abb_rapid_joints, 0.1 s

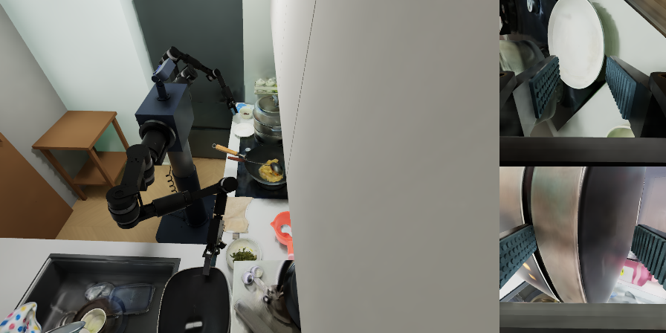R joints -10 9 -113 36 119 30, 300 -715 198, -11 -86 -50, -7 -50 86, 82. L joints 48 -33 -92 8 -68 34, 294 581 87, 43 -59 -68, -41 54 -73, 44. Camera 475 -1064 1159, -3 70 -72, 100 4 0
T_ROB_R: MoveAbsJ [-9.5,9.1,-112.8,36.1,118.7,30.2], vmax, fine, tool0;
T_ROB_R: g_MoveTo 82.3;
T_ROB_L: MoveAbsJ [48.2,-33.1,-92.4,8.4,-67.8,33.8], vmax, fine, tool0;
T_ROB_L: g_MoveTo 43.9;

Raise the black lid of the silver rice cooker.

T_ROB_R: MoveAbsJ [-9.6,9.2,-112.5,36.1,118.8,30.5], vmax, fine, tool0;
T_ROB_R: g_MoveTo 84.4;
T_ROB_L: g_MoveTo 45.3;
